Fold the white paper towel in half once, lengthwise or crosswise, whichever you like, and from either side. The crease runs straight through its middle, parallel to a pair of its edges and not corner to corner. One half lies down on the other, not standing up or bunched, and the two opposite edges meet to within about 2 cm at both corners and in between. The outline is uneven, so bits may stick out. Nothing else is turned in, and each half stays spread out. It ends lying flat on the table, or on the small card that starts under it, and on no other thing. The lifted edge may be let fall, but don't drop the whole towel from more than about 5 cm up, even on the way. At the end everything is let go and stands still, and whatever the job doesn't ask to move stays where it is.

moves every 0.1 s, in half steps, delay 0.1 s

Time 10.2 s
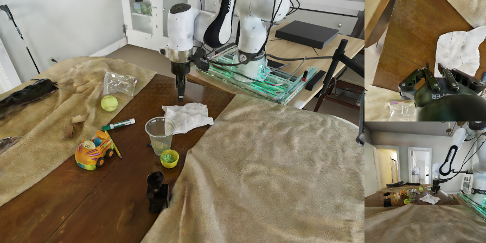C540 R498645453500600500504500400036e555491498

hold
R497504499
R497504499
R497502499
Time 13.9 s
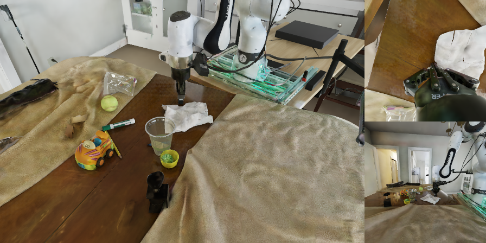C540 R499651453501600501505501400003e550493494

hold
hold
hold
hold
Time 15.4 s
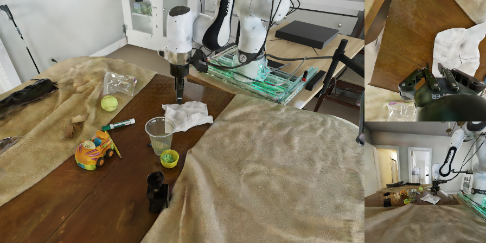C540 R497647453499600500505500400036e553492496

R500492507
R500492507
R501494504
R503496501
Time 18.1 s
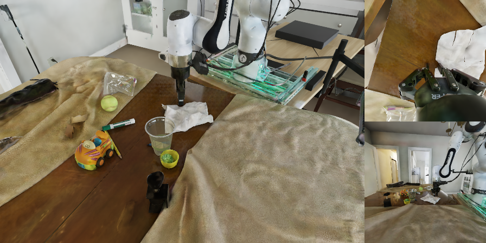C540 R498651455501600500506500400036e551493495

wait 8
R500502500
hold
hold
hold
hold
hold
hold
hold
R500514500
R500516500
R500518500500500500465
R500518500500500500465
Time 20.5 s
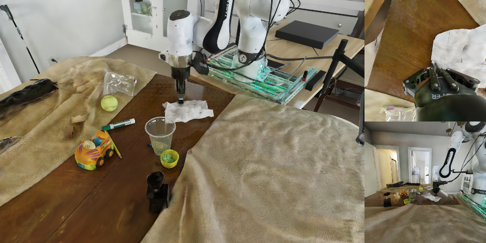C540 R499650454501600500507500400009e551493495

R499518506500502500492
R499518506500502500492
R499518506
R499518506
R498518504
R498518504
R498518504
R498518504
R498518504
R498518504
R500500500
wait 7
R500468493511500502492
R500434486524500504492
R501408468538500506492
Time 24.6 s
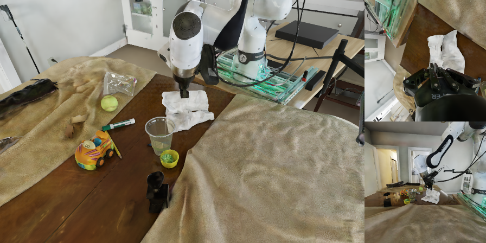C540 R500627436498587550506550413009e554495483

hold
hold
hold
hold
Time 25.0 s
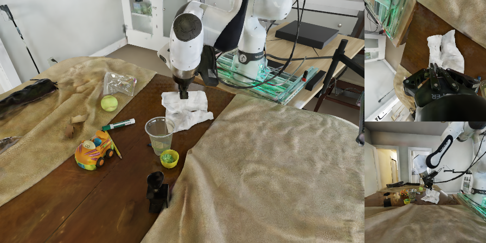C540 R500627436497587550506550414009e554496482

hold
hold
hold
R503496472512498500492
R504492445524500501492
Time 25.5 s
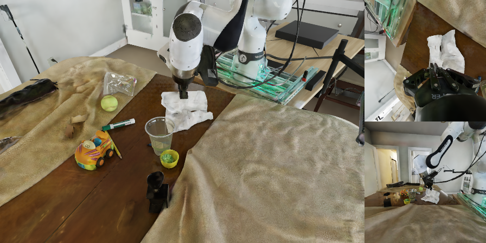C540 R500627436497587550505550414009e554496482

R505500416530500502492
R503514398530500502492
R500532397522500500492
R497540404514502500492
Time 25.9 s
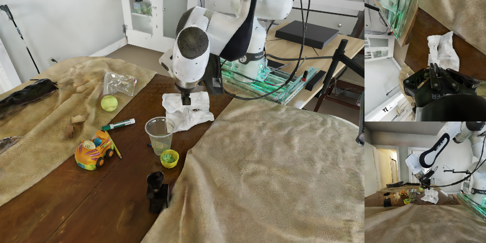C540 R502624426495579561506561421009e552502472

R493548423507502500492
R493548438
R495534460
R497534473
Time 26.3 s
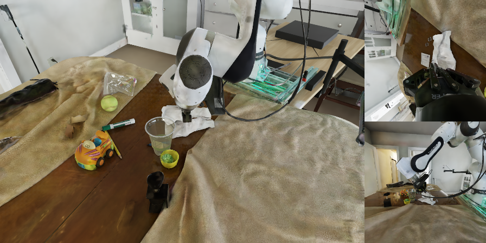C540 R501631416495576564505565424009e549511461

R499532479
R501532483
R502526484
R504530488
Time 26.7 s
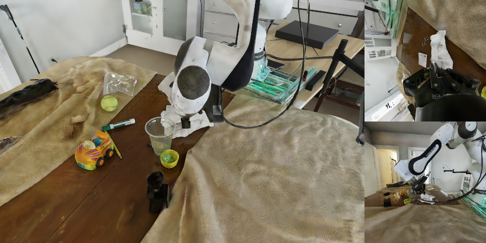C540 R501634414495576565505565425009e547515459

R503534491
R503538491
R505544490
R505548490
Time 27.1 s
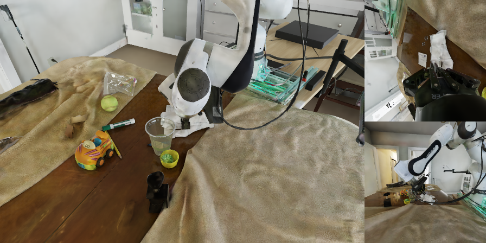C540 R501635414495575566505566425009e547516458

R503542486
R500530486494500499492
R502526484493500497492
R503526486493500497492
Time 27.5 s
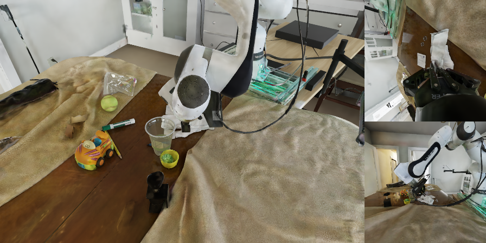C540 R501638415495574567505567426009e546517457

R503526486493500497492
R503526486493500497492
R503526486493500497492
R503526486493500497492
R504526488493500497492
R504526488493500497492
R501486504499498498492
R497448521506496498492
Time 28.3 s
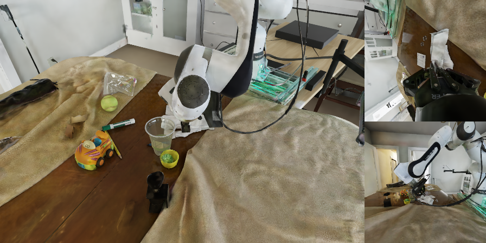C540 R501638414495574567505567426009e547517457

R493424540516488499492
R490404554526482500492
R483406559532472501492
R477418560533464503492
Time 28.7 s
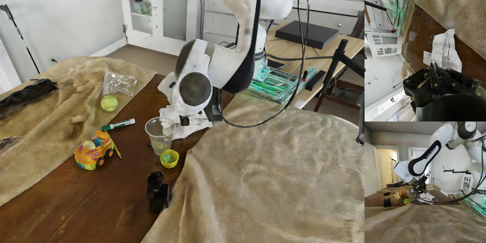C540 R499630419491568573507573432009e548516458

R467442560533458503492
R463460560531456504492
R472474552523466502492
R477480549520472501492
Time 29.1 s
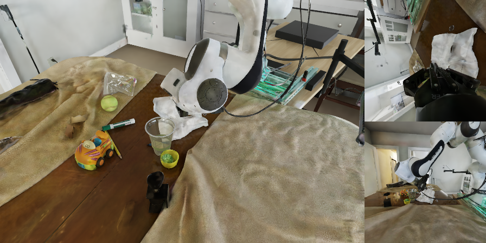C540 R493623425473555579515583447009e551514457

R477482541517474501492
R476484537514476500492
R481486534513478498492
R487492528512482500492
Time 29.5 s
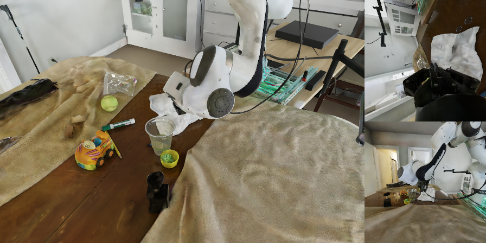C540 R489623429463547580517588456009e552514457

R489498524512486500492
R490502521513488501492
R490506518514488500492
R492508517513490501492
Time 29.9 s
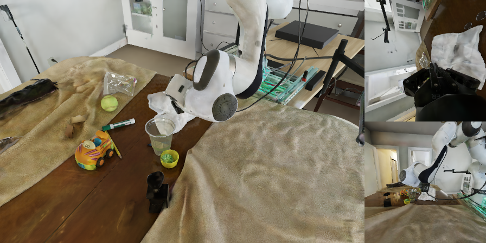C540 R486623431457540580517591463009e553515456

R495504515512494500492
R499500513509496499492
R499494510
R499490510
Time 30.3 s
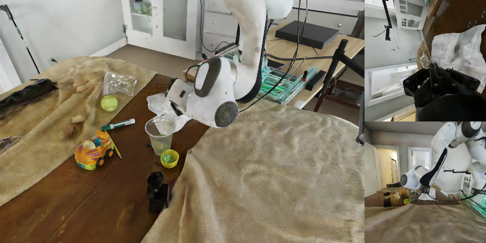C540 R486625432454537581517593468009e553516455

R499490510
R501490509
R500492507
R502494506
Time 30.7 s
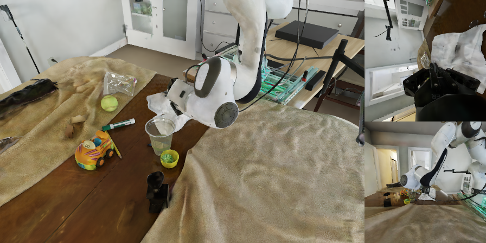C540 R485624433454536581517593469009e553517454

R501494504
R502496503
R502496503
R502496503
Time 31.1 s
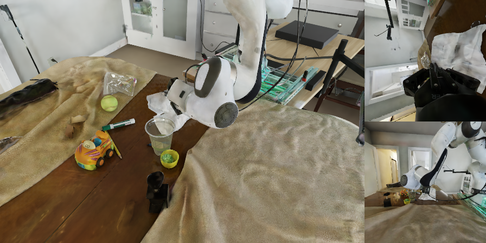C540 R485624433454535581518594470009e553517454

R501496502
R501496502
hold
hold
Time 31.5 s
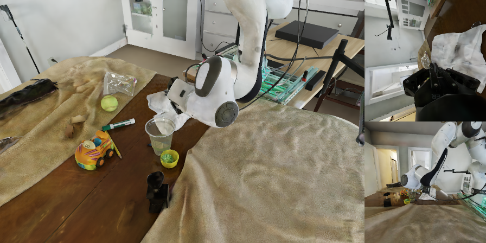C540 R486624433454535581518594470009e553516455

hold
hold
hold
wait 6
R493504486502492503492
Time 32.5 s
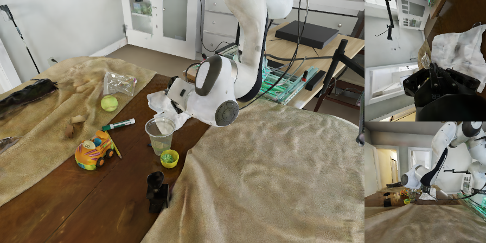C540 R486623433454535581518594470009e553516455

R486504475508484505492
R503512453513482508492
R519524438515484509492
R520526446513490508492
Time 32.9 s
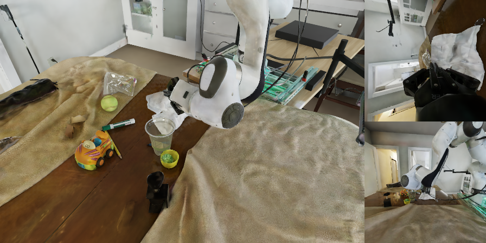C540 R485623430447532579518595473009e555517454

R523528444510496508492
R519528449506502506492
R517526453503504505492
R514520462503506505492
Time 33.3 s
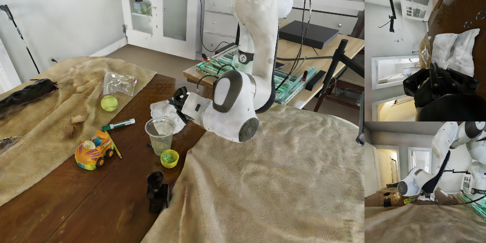C540 R489626423442529576518596478009e558521449

R516522470502508503492
R517524475501508502492
R519526478501508502492
R519524481500510500492
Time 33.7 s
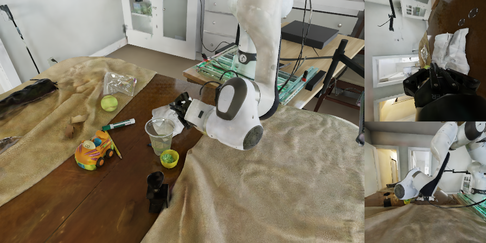C540 R490628419441528575518596478009e558525446

R520524482500510500492
R521524484500510500492
R521522484500510500492
R518520488500510500492
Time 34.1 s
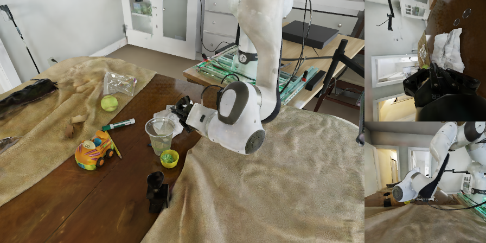C540 R492631416441529575518596478009e558527445

R516516492501510502492
R514514496501510502492
R514512496501510502492
R513510498501510502492
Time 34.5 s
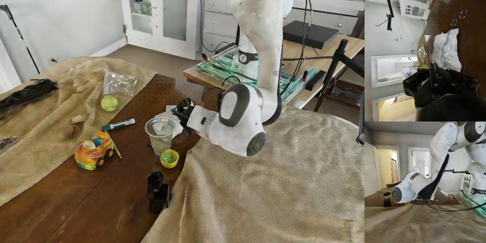C540 R492632415441529575519596478009e558528444

R513510498501510502492
R509510496501508502492
R507508496
R503506498
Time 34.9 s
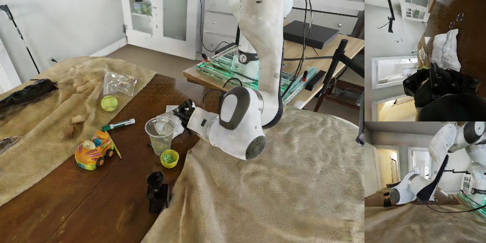C540 R494632415443528577518596478009e558530443

hold
hold
hold
hold
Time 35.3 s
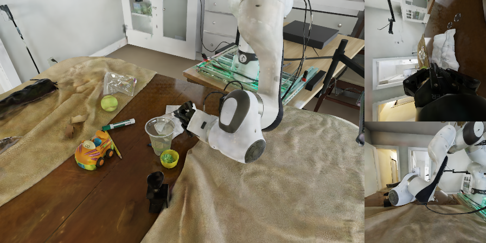C540 R494633415444528578517596478009e558532442

hold
hold
hold
hold
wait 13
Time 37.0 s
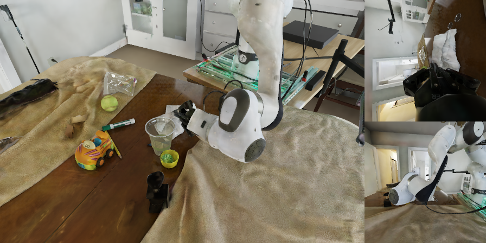C540 R494633415444528578517596478009e558531443

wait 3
R502514492
R504526488
R506530487
R505536485491500494492
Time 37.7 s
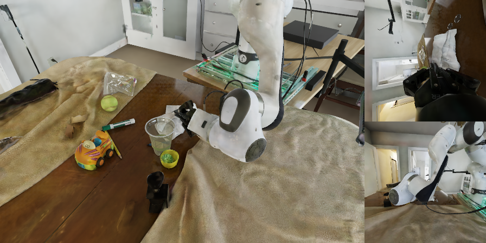C540 R495633415444528578517596478009e558531443

R504540483486500490492
R502540484482500488492
R501532490483502489492
R501528494480502487492
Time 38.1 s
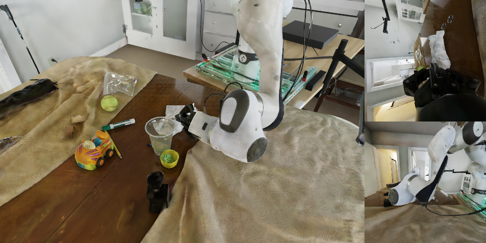C540 R496637413445533576520594474009e557531443

R502524496477500484492
R503524498474500481492
R503516501479500485492
R502510503486500490492
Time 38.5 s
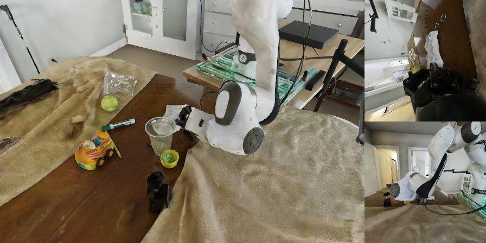C540 R495641412448546572527589463009e555528446

R504506502491500494492
R506508501495500496492
R504510499
R503510498
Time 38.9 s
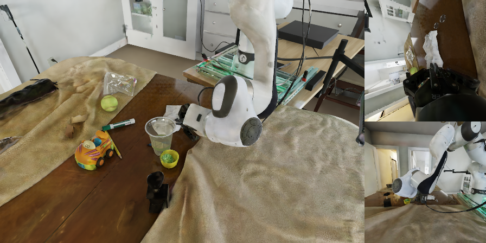C540 R496641413450550570530586459009e554524448

R500508500
R499504498
hold
hold
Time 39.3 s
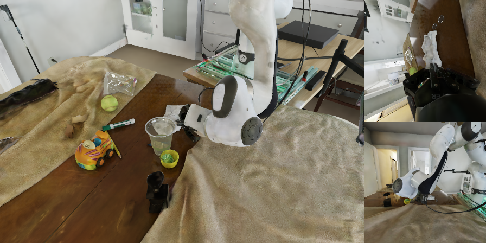C540 R496642413450551570530586459009e554524448

hold
hold
R497500499500500500516
R497500499500500500516
R497500499500500500516
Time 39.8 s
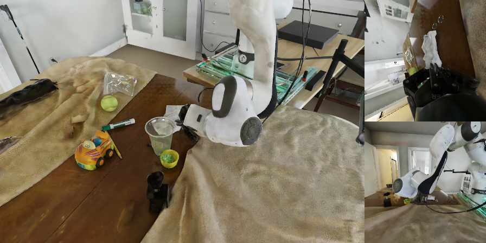C540 R496642413450552570530586458013e554524448

R499500498500500500507
hold
hold
hold
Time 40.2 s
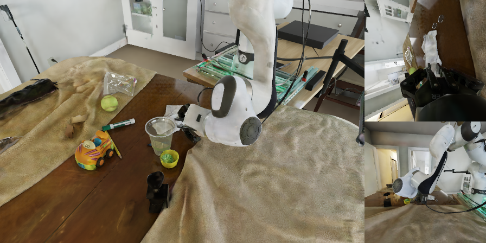C540 R496642413450552570530586458025e554524448

hold
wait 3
R508484487498498497500
R515470476494498494500
R519444474481498486500
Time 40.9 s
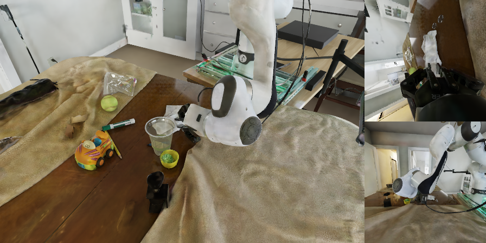C540 R496642412451552569530585457025e554523449

R518422476470498476500
R507406496464498471508
R497400521459498467508
R487408546458496465510
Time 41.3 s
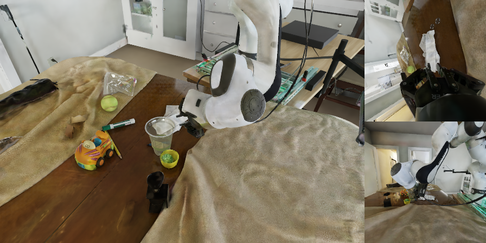C540 R497632406457567561537575445030e555514456

R484422560458496465500
R486442566459494467507
R490456566460494469500
R498474556466494474500
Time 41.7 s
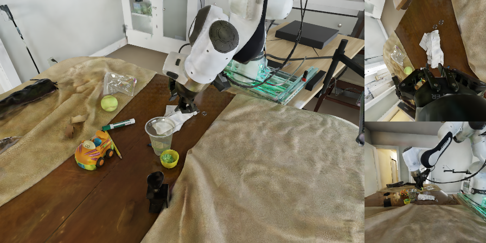C540 R492620411470585543548552429039e555500474

R505486544471494478500
R509494535478494481500
R509498528479494483500
R509500521487494487500
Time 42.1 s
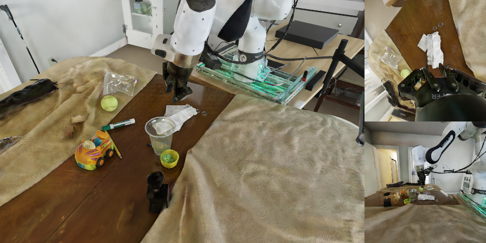C540 R491617416480594528553534422041e557494485

R506502517493494493500
R508504512498494497500
R510506508501494497500
R510506508501494497500
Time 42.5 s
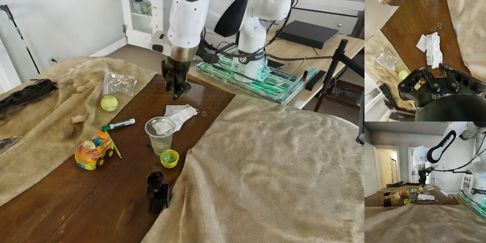C540 R490617417483596523554529421041e558492488

R508504509501494497500
R507502507
R503500505
hold
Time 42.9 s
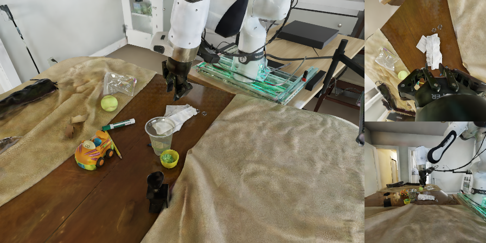C540 R491617418483596523556528422041e558492489

hold
hold
hold
hold
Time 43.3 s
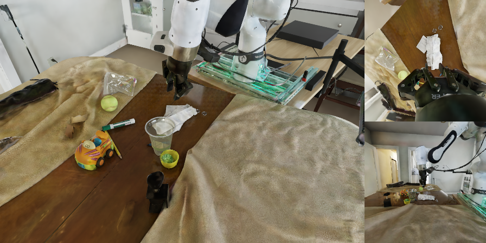C540 R492617418483596523556528422041e558492489

hold
hold
hold
hold
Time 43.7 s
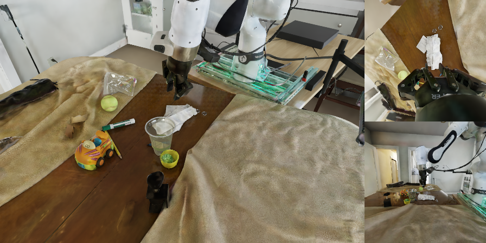C540 R492617418483596523556528422041e558492489

hold
hold
hold
hold
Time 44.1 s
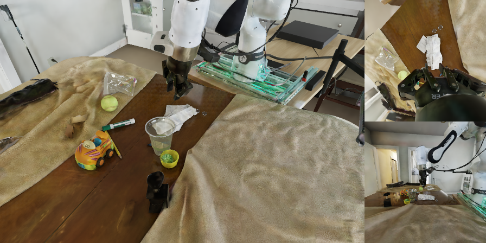C540 R492617418483596523556528422041e558492489

hold
hold
hold
hold
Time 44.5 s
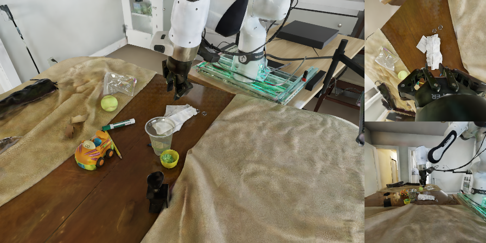C540 R492617418483596523556528422041e558492489

done
